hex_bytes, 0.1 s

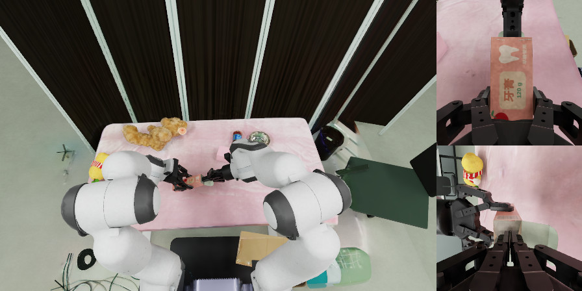R -36 1028 509, -86 52 -3, 52 86 3, 2. L -116 1064 507, 74 67 2, 3 0 -100, 44. Camera 1197, 2 82 57, 100 -2 0

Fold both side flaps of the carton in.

7FC80F7F87BE7FA801F8B800800800800800800F59
